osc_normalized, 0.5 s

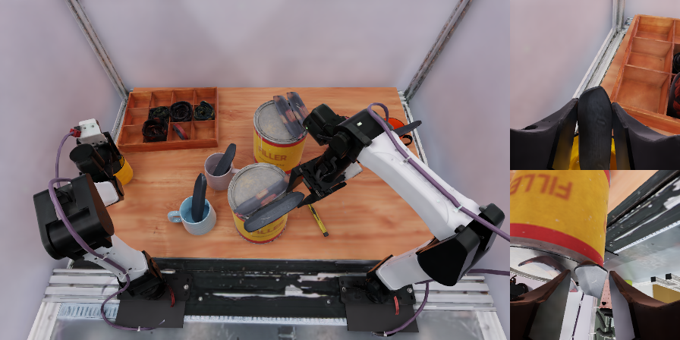R 180 -76 220, -6 29 -96, -83 -54 -11, 40. L 404 508 128, 91 38 -14, 37 -93 -7, 36. Camera -118 12 854, 51 2 -86, 2 -100 -2

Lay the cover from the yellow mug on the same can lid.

[0.136, -0.128, 0.155, 0.007, -0.115, 0.202, 0.08, 0.062, -0.168, 0.363, 0.133, 0.132, -0.296, 1.00]
